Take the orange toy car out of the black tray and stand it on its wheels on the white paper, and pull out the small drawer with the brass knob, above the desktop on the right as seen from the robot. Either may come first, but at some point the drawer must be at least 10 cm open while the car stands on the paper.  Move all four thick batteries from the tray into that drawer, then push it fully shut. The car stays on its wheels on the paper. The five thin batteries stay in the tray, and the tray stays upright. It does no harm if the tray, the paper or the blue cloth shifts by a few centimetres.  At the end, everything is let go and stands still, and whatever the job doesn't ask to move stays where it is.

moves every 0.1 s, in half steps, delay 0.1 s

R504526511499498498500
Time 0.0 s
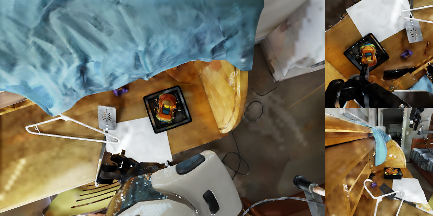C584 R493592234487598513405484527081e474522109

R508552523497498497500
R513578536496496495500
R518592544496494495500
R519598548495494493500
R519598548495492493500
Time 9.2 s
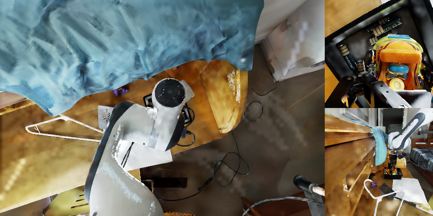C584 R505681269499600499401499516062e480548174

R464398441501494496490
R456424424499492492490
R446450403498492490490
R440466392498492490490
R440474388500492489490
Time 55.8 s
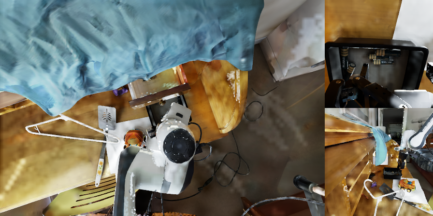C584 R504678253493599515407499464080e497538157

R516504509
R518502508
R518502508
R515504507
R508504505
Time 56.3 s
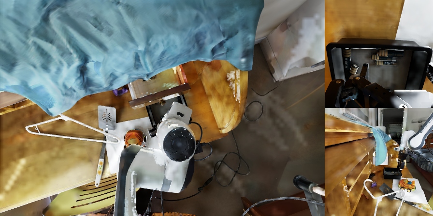C584 R506678254495599515406500466080e496539158

R503502503
hold
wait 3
R501520502
R502538506
R502538506
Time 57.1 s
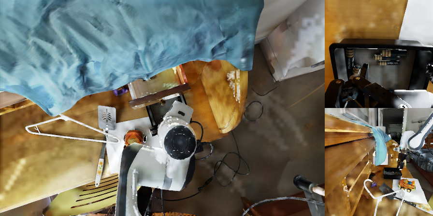C584 R507680255495599515406501467080e497540159

R498546507
R496544508
R495540508
R495536508
R496530508
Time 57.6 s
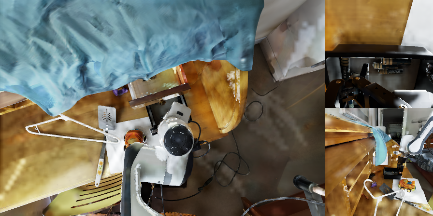C584 R506687255495599514406500466080e498544163

R498524507
R500520506
R500520506
R500520506
R500516506
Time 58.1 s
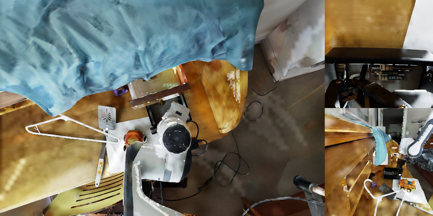C584 R506692255495599514406500466080e499546166

R499510504
R501504504
hold
hold
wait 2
R501500502501500502460
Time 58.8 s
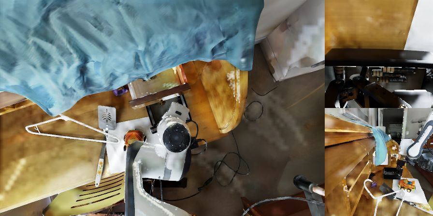C584 R506693256495599514406500467080e500548167

R500500500501500502460
R500502500500500500460
R500502500500500500460
R500500500500500500460
R499502498500500500460
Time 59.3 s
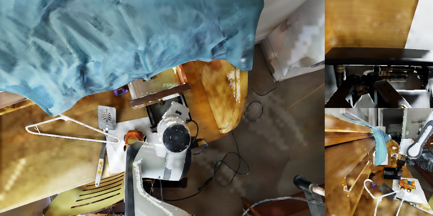C584 R506693256495599515406501467050e499548167

R499504496500500500460
R499504496500500500460
R499504496500500500460
R499504496
R499504496
R499504496
R499504496
R499504496
R499504496
R499504496
R499504496
R499504496
R499504496
R499504496
R499504496
R499504496
R499504496
R499504496
R499504496
R502478493
R502452489
R503422484
R503398480
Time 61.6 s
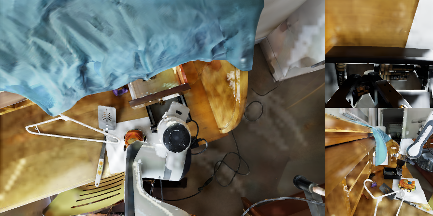C584 R506692257495599516406501467050e499547166

R497370480501498502490
R491352482503498503490
R485336488506496504490
R482326492508496505490
R479322495510496505490
